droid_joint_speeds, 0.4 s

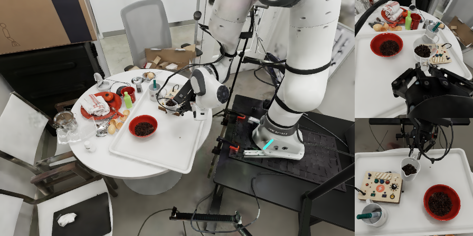R joints -7 20 4 -149 -150 146 -25, 455 -47 147, 62 -29 -73, -24 -96 17, 27. Camera 217 620 879, 23 -61 -75, -93 -36 0

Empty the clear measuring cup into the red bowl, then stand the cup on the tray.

[0.37, 0.37, -0.17, 0.42, 0.19, -0.39, -1.09, 1.00]
